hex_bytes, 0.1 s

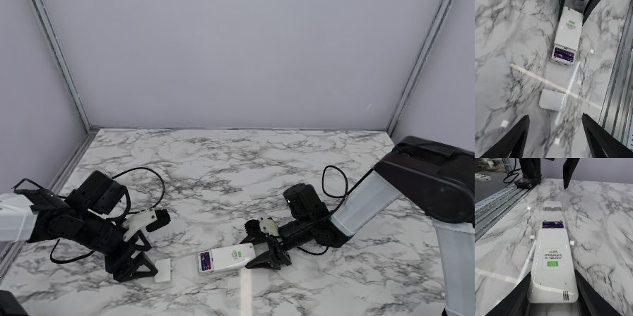R 31 626 375, -88 45 -16, -19 -1 98, 54. L -190 577 335, 56 83 9, 42 -19 -89, 71. Camera 638, 1 65 76, 100 -1 0

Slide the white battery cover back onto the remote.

80480B7F7800800800DB57E480580980082184D3C7
